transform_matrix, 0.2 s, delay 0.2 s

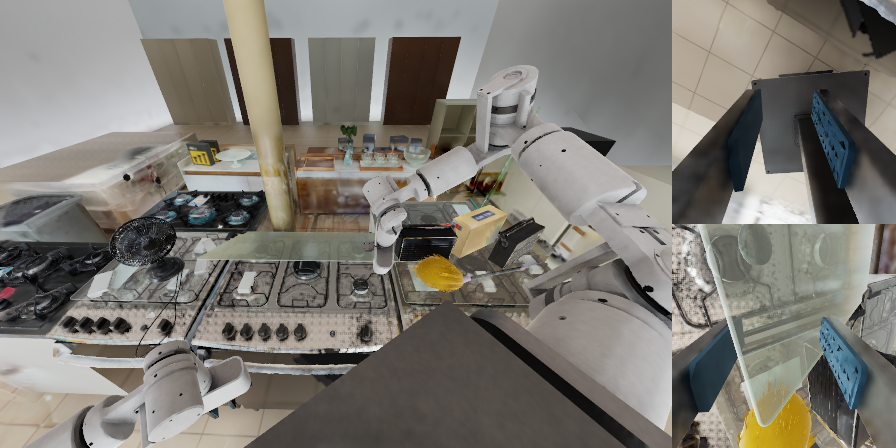R 444 -454 220, 39 -33 -86, 65 -56 51, 48. L 343 106 88, 8 1 -100, -9 -100 -2, 30. Base. Head -33 37. Camera 45 -31 771, 68 -43 -59, -53 -85 0
right matrix: 0.651 0.649 0.394 0.444 0.759 -0.562 -0.328 -0.454 0.008 0.512 -0.859 0.220; gripper: 0.048
left matrix: 0.993 -0.089 0.082 0.343 -0.090 -0.996 0.009 0.106 0.080 -0.016 -0.997 0.088; gripper: 0.030
base: 0.000 0.000 0.000
head: -0.576 0.647

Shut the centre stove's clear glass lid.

right matrix: 0.666 0.629 0.400 0.433 0.745 -0.573 -0.341 -0.447 0.015 0.525 -0.851 0.202
left matrix: 0.993 -0.090 0.080 0.343 -0.091 -0.996 0.007 0.106 0.079 -0.014 -0.997 0.088
head: -0.573 0.647
